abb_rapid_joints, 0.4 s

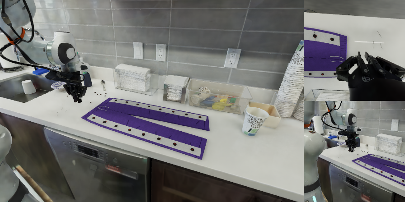R joints 18 7 14 -131 -1 137 18, 437 283 63, -3 0 -100, -26 97 1, 24. Camera 28 -467 481, 74 47 -49, 55 -84 1
MoveAbsJ [18.2,7.4,14.5,-130.6,-1.0,136.7,18.0], vmax, fine, tool0;
g_MoveTo 24.0;

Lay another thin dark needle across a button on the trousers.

MoveAbsJ [22.0,7.9,17.1,-133.3,-3.6,141.5,22.9], vmax, fine, tool0;
g_MoveTo 23.6;
